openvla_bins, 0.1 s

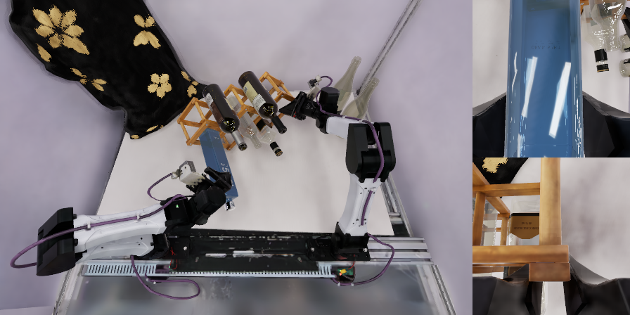R 199 -201 956, -68 -42 61, 63 10 77, 19. L -54 73 782, 14 -60 79, 69 -52 -51, 60. Camera 854, -3 -49 -87

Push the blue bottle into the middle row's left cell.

128 128 128 128 128 128 0 129 124 129 128 127 125 58
